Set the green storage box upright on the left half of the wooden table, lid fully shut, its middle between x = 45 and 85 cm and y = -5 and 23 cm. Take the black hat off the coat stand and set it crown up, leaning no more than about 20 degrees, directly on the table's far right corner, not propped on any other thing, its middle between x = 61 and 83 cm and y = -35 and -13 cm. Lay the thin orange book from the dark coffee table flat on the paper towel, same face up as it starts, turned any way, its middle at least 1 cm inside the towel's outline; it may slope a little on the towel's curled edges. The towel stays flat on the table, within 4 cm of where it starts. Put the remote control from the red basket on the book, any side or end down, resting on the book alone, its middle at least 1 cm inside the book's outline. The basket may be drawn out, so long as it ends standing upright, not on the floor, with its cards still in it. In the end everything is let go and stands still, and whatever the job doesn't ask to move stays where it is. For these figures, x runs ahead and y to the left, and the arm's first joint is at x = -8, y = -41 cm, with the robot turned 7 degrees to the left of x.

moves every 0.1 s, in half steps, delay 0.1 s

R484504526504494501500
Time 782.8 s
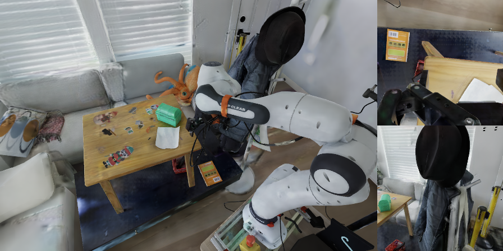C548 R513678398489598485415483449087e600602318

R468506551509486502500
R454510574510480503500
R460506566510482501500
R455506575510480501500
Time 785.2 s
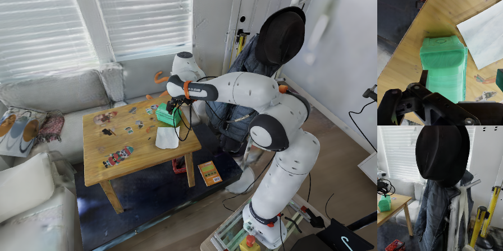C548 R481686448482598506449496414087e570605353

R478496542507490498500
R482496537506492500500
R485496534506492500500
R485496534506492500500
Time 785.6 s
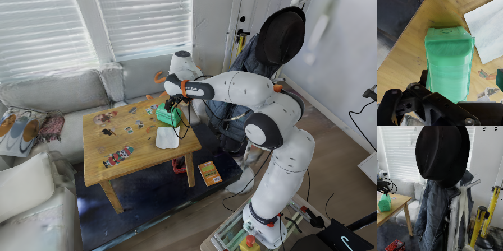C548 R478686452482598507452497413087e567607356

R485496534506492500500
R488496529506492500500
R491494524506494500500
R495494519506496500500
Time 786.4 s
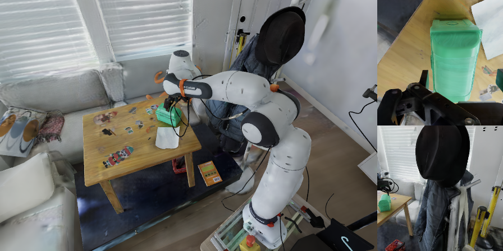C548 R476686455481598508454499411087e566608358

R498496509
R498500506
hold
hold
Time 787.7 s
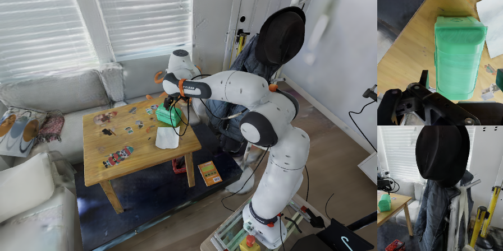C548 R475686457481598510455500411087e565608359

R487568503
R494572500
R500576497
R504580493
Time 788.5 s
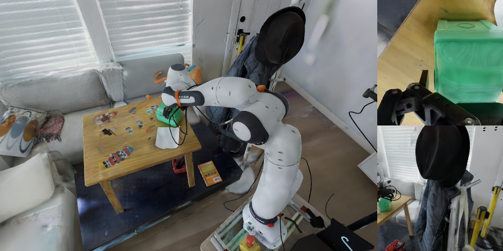C548 R473704459482598510455501411087e560612363

R505500491499502502460
R506500490499502502460
R506500490499502502460
R506500490499502502460
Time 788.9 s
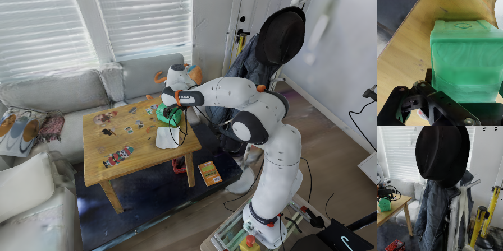C548 R473704459482598510455501411077e560612363

R506500490499502502460
R505500491499500502460
R504500493
R500500494
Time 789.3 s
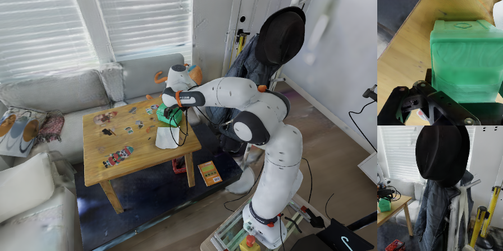C548 R474704458482598510455501411077e561611362

hold
hold
R497452500
R497404500
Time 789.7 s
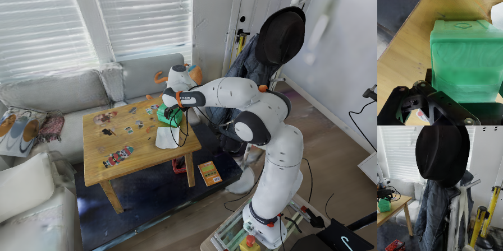C548 R474704457482598510455501411077e562611362

R499406502
R499424504
R499456504
R499484507
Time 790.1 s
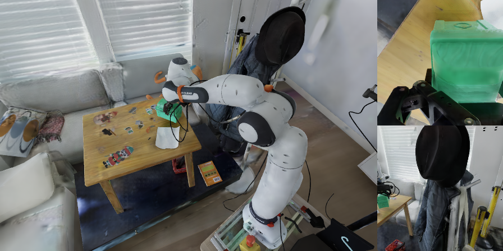C548 R474694456480597511455501411077e564609359

R498494509
R497496510
R495494512
R494494510
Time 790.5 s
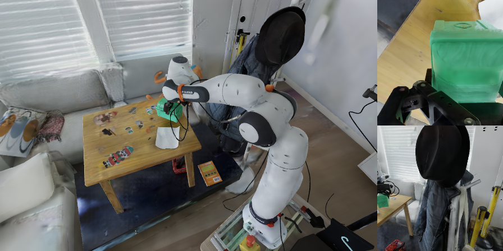C548 R474693456481598510455500411077e564609359

R492498509
R495500506
R497502503
hold
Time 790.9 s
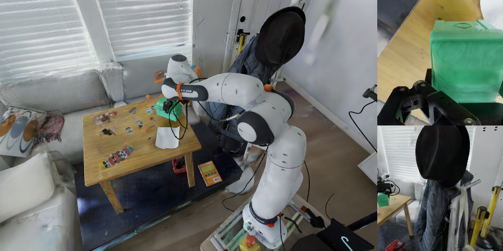C548 R473692458481598509455500411077e563610360

hold
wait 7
R480498478
R458498457
R439500439
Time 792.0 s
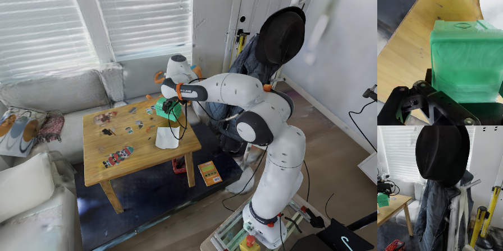C548 R472693457481598509455499411077e563610360

R450500448
R448500446
R447500448
R441500443
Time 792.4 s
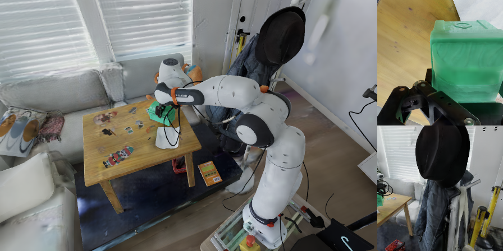C548 R463693448481598508455498411077e561610359

R451500456
R446500455
R442500454
R433502449
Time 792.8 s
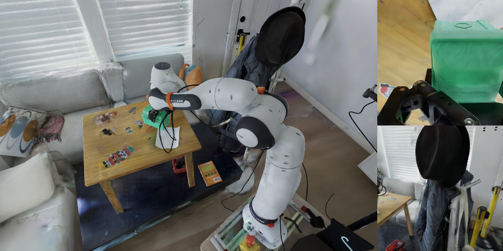C548 R456692439481598508455498411077e559610357

R443504460
R438506459
R435508456
R426508451
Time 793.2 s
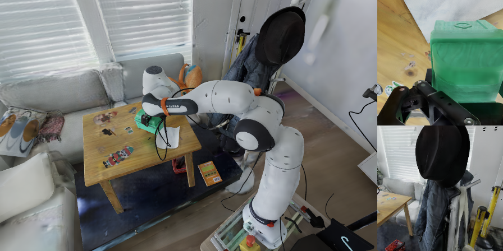C548 R448692431481598508455499411077e557610356

R438508461
R435508459
R435508456
R427508450
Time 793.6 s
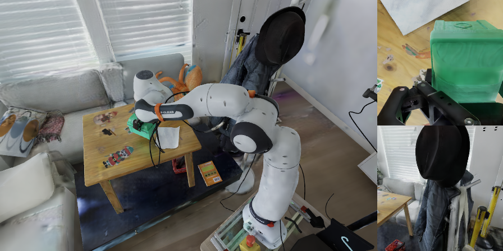C548 R439692423480598508455499411077e554612355

R440508460
R437508457
R434508455
R426508448
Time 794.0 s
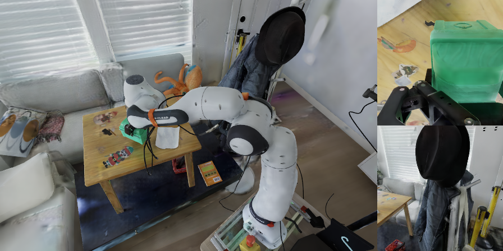C548 R431692415480598508455499411077e550613354

R438508459
R435508456
R432508453
R424508447
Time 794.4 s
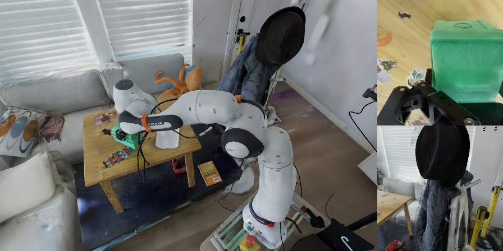C548 R422692407481598508455499411077e545616354

R437508457
R431510455
R429510454
R422510447
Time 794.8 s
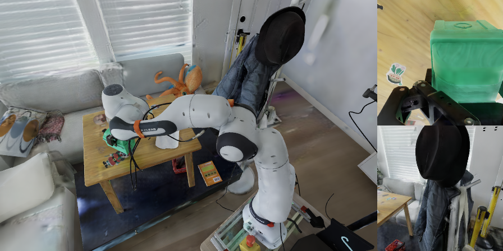C548 R414692399481598508455498411077e540620353

R434510458
R431512452
R426516451
R420518443
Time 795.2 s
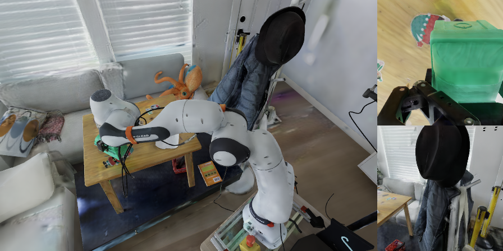C548 R406692392481598508454498411077e534624352

R432516456
R445540467
R456562478
R469568490
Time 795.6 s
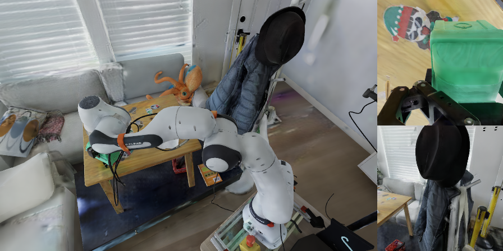C548 R398695384481598508454498411077e528630351

R475564495
R477544499
R480524499
R484512497
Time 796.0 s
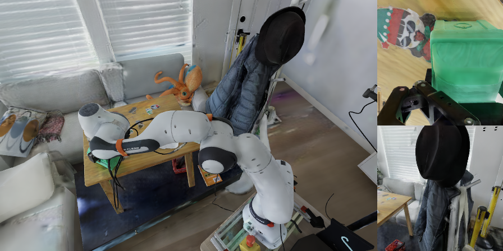C548 R397703384483598507454499411077e525634351

R486506498
R486506498506498502514
R486506498506498502511
R487506497504498501511
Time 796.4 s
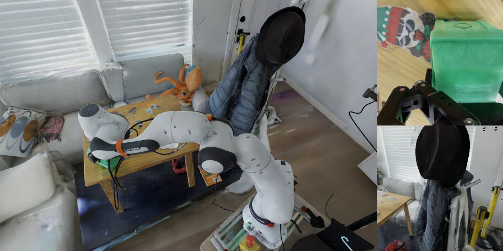C548 R396703384482598508454499411079e525634351

R491508498502500501505
R494508500
R497506503
R499504504
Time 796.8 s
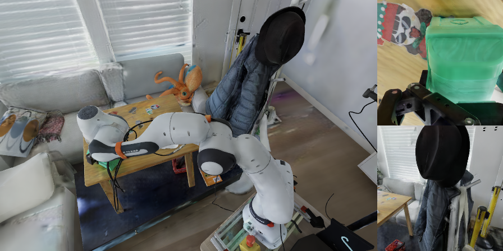C548 R395704383482598509455500411087e525634350

hold
hold
hold
R503498497
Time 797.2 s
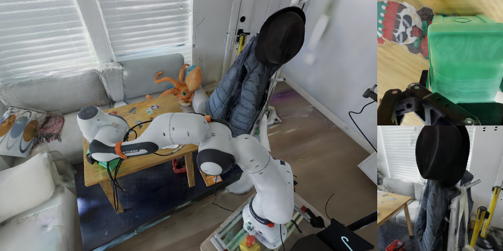C548 R395704384481598509454500411087e524635351

R503462497
R503424497
R504392495
R508374494
R506408492
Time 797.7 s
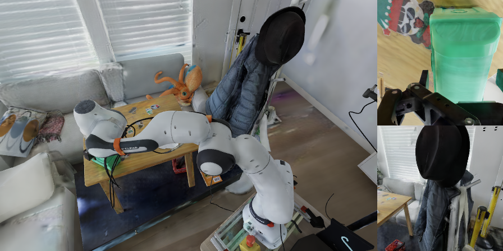C548 R394694385481598510454500411087e524635350

R506448492
R505484494
R504506495498496496500
R503510497498496496500
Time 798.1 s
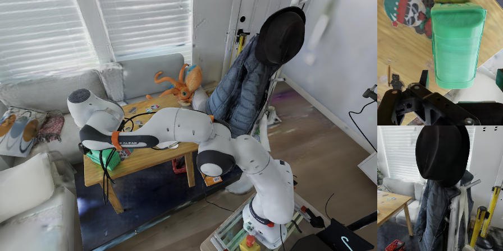C548 R394684384480597511453500412087e524635350

R505506497498496496500
R504502498
R504496498
R501496498
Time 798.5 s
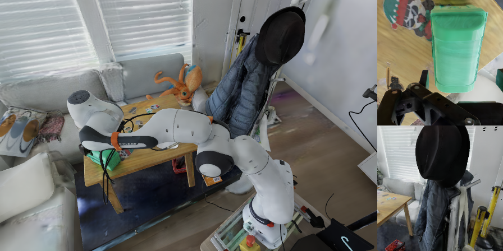C548 R395686384482598510453500412087e523636350

R501496498
hold
hold
hold
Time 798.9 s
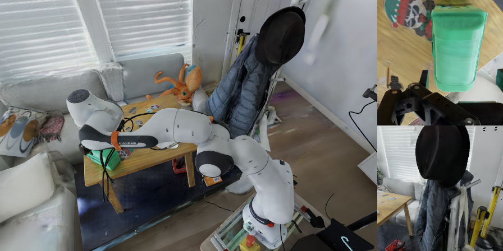C548 R395685384482598510455500411087e523636350

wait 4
R532470521506516502500
R563438543512530502500
R593408560519546503500
R615390565523552504500
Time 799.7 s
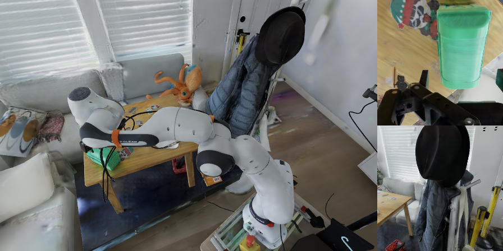C548 R397682387482598512449501414087e525634350

R631388565526556501500
R636394562526558501500
R639402562527558499500
R637406560527558499500
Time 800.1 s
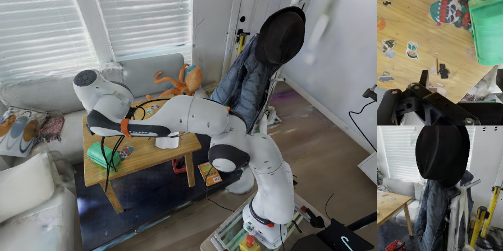C548 R411664398484595526429508430087e535623347

R634408561526558501500
R632406561526558501500
R629406561524558502500
R629406561526558503500
